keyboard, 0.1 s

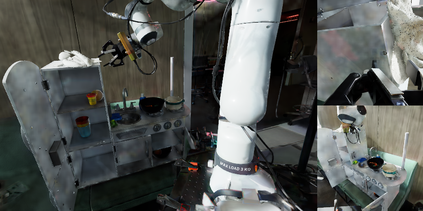R -298 20 876, -91 42 -4, -42 -91 0, 50. Camera 418, -1 31 95, 100 4 0

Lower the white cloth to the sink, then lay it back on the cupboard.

> a1 w2 q1 x7
